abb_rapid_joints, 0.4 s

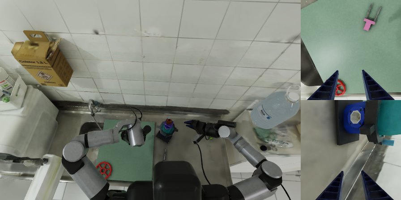R joints -41 -81 47 -99 -132 34 114, 454 -195 86, 36 72 -59, 30 51 81, 35. L joints -111 69 -82 -121 100 91 33, 327 185 165, 16 20 -97, -35 -90 -24, 46. Camera 58 50 1170, 48 0 -88, -2 -100 -1
T_ROB_R: MoveAbsJ [-40.8,-81.4,46.7,-98.5,-132.0,33.6,114.3], vmax, fine, tool0;
T_ROB_R: g_MoveTo 35.2;
T_ROB_L: MoveAbsJ [-110.8,68.7,-82.4,-120.8,99.5,91.4,33.0], vmax, fine, tool0;
T_ROB_L: g_MoveTo 45.8;

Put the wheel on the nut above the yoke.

T_ROB_R: g_MoveTo 34.9;
T_ROB_L: MoveAbsJ [-108.7,71.0,-83.8,-120.8,100.4,92.0,35.8], vmax, fine, tool0;
T_ROB_L: g_MoveTo 47.2;
